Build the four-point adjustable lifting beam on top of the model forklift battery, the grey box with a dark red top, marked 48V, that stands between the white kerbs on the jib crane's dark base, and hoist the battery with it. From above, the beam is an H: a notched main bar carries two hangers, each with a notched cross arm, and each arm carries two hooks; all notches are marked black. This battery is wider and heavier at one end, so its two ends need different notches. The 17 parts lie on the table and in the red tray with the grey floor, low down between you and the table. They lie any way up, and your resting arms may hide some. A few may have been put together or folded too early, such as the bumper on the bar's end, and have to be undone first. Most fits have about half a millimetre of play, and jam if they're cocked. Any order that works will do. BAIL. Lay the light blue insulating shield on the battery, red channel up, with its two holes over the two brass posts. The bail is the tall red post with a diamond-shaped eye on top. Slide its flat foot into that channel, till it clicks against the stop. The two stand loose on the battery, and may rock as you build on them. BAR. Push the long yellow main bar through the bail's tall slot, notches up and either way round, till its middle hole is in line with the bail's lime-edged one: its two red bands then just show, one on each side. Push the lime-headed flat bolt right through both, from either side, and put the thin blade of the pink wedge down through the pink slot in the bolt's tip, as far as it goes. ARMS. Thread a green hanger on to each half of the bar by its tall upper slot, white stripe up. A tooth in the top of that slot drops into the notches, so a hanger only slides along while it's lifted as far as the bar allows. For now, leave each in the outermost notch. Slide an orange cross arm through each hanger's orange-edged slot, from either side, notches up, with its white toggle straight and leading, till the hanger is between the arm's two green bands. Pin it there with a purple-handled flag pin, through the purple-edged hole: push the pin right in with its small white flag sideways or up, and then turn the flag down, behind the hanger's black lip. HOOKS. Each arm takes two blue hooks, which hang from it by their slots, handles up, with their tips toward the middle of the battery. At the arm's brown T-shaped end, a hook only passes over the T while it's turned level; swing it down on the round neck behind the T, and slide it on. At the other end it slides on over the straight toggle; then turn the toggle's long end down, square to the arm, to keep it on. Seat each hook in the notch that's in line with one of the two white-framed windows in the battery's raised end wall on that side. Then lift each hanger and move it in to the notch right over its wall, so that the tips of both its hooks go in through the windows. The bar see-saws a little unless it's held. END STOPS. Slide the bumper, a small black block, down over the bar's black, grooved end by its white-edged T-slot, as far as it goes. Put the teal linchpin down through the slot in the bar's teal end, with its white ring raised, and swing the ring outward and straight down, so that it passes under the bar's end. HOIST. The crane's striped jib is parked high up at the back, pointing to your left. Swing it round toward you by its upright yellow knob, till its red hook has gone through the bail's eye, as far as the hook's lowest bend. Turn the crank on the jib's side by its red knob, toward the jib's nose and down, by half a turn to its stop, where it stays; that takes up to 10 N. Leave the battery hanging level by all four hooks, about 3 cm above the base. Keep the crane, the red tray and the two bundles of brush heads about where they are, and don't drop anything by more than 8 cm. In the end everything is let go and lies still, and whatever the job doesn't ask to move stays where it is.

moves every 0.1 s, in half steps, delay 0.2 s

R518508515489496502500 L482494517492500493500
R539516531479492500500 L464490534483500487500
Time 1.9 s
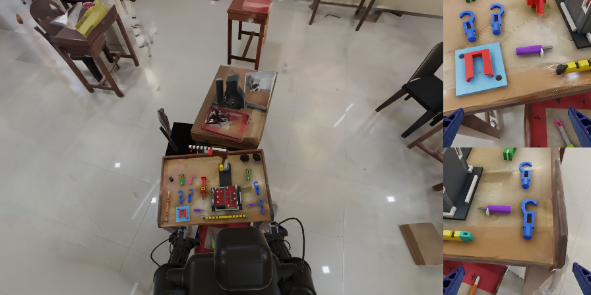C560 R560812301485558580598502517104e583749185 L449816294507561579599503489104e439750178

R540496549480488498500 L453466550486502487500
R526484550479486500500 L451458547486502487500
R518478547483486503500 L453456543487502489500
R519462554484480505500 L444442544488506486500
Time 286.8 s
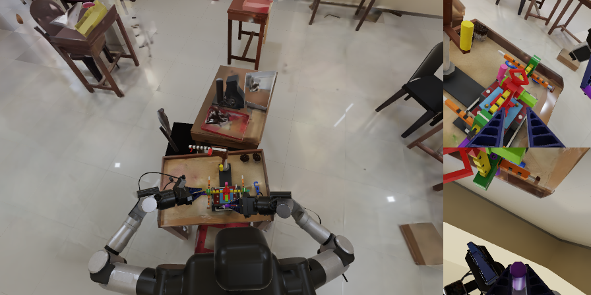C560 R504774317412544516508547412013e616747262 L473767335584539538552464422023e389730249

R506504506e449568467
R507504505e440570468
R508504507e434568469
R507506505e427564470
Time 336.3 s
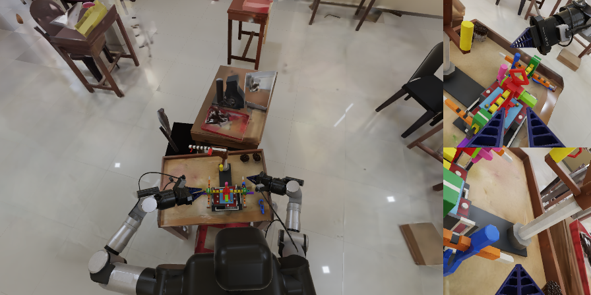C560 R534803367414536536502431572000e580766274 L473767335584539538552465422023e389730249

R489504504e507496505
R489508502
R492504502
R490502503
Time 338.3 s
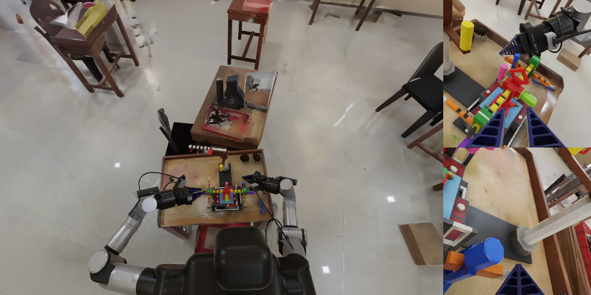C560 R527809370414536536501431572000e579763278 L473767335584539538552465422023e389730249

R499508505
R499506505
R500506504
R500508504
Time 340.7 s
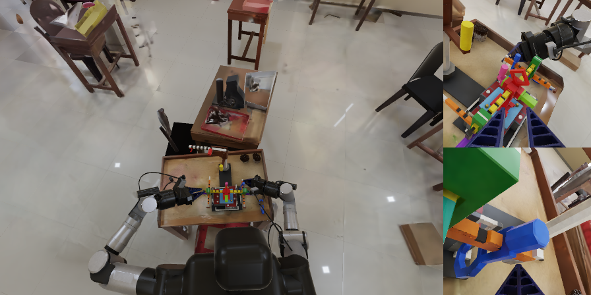C560 R528814366414536537502431572000e580765275 L473767335584539538552465422023e389730249

hold
R504498514
R508498530500496500500
R520488519
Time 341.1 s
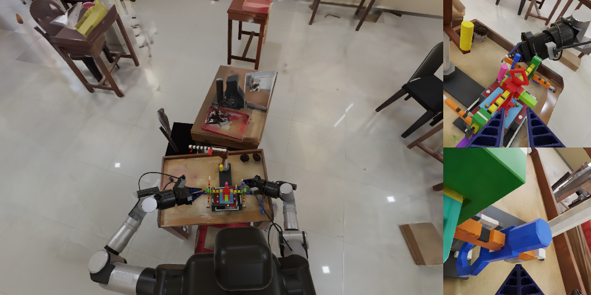C560 R528815366414536537502431572000e580765275 L473767335584539538552465422023e389730249

R528484500
R529490490
R516492495
R513492495
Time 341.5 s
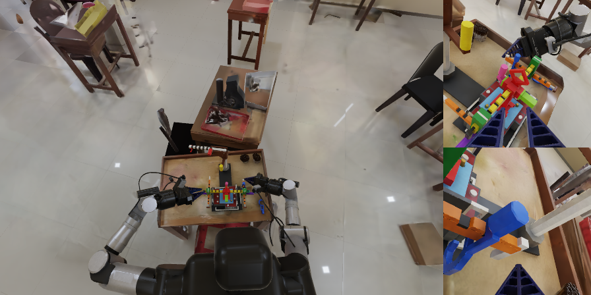C560 R532813369414536535501431572000e582761280 L473767335584539538552465422023e389730249

R513492495
R516494495
R511494496
R511494496
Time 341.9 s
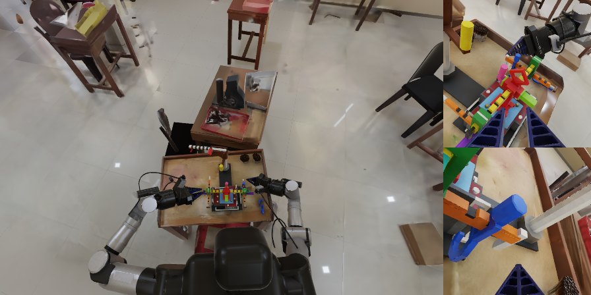C560 R535812367414536535501431572000e584762278 L473767335584539538552465422023e389730249

R511492496
R512492497
R508496498
R504496500
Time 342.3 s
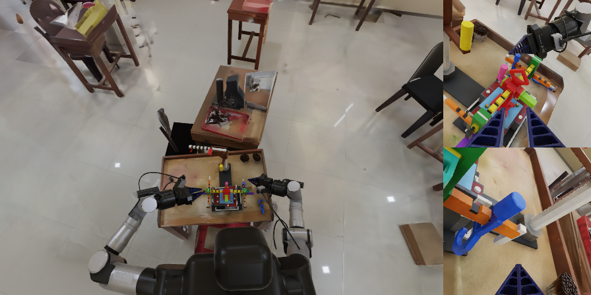C560 R537811367414536535501431572000e585762277 L473767335584539538552465422023e389730249

hold
hold
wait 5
L486524499491490505518
L471548498484480512518
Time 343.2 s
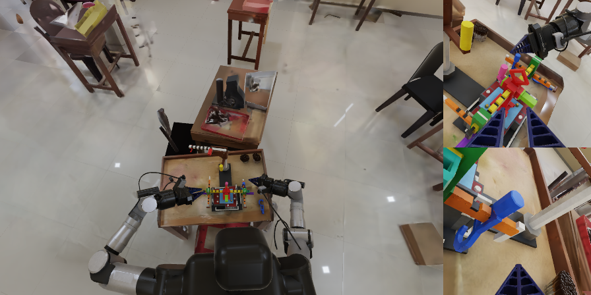C560 R538810366414536535501431572000e585762277 L473767335584539538552465422023e388729248

L466564494483476514511
L468566493486476515500
L477552492489484513500
L479550496492484514500
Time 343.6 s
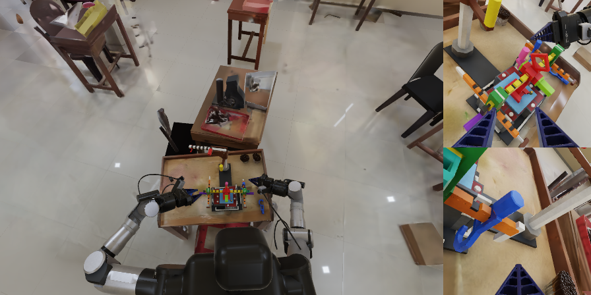C560 R538810366414536535501431572000e585762277 L467777335574549546566462435040e387724247

L472556500493480516500
L478552494492484514500
L482548497495484515500
L490530499499490510500e502510499
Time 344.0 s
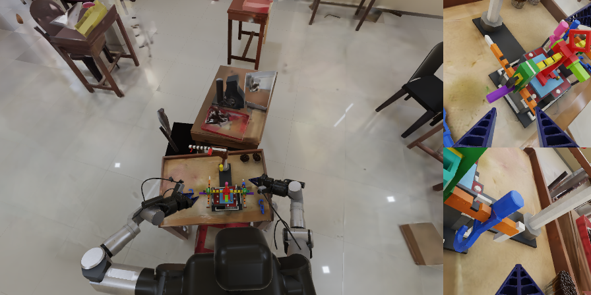C560 R538810366414536535501431572000e585762277 L461788335561560552578466448040e386719248

L486540496500486512500e503534489
L480544498498482513500
L478556494497480515500
L475562496498476517500
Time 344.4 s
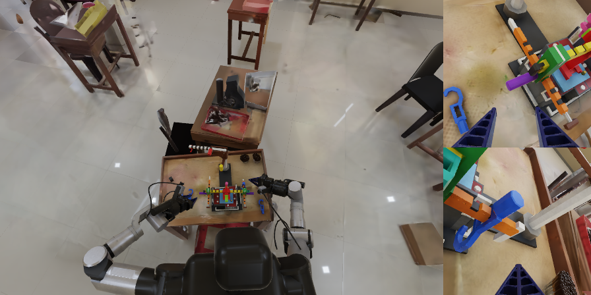C560 R538810366414536535501431572000e585762277 L457797335549566557586473457040e387722248

L481550495498480513500
L480550493500480512500
L475554496502478515500
L481550490498480513500
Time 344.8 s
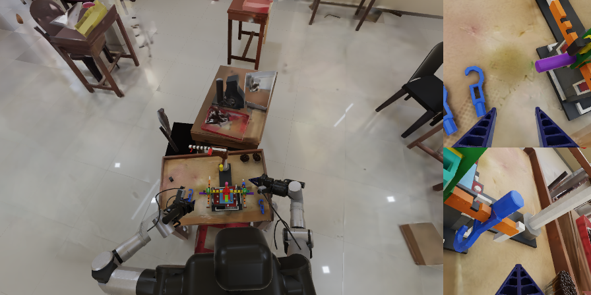C560 R538810366414536535501431572000e585762277 L452808335532571563594483471040e389735244

L483538494499482510500
L483534494498484508500
L483534491497486506500
L485526495499490505500
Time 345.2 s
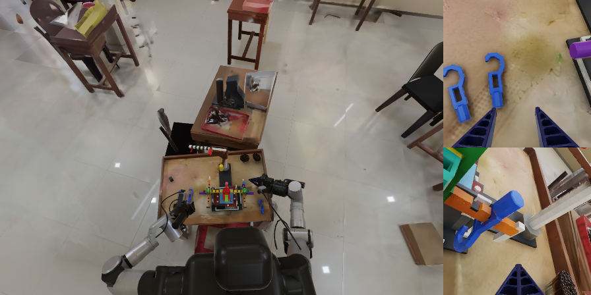C560 R538810366414536535501431572000e585762277 L448817334517573567598492484040e394746241

L490518494499494503500
L491514496499494503500e513518490
L493514495498494504500e514520492
L491514496498494504500
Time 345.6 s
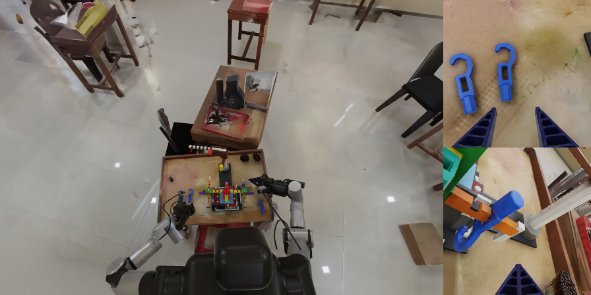C560 R538810366414536535501431572000e585762277 L445821333510573567599495490040e397751239

L490512499499494503500
L491512496499494503500
L493512495499494503500
L494512497
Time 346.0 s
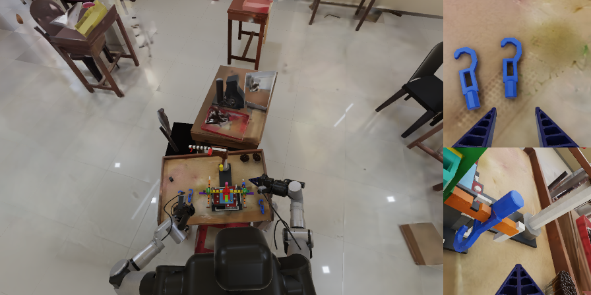C560 R538810366414536535501431572000e585762277 L444823333506574567600497494040e399754238

L495508496
L496504498
hold
hold
